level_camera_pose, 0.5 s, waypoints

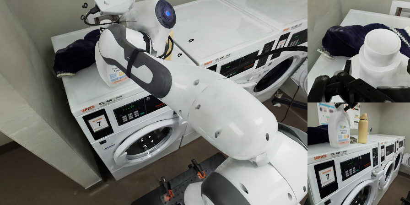R -175 386 634, -60 52 60, 71 1 70, 88. Camera 641, 0 80 60, 100 0 0
R456596409440552560571501570088

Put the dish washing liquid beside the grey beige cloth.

R454595410438550560570500572089
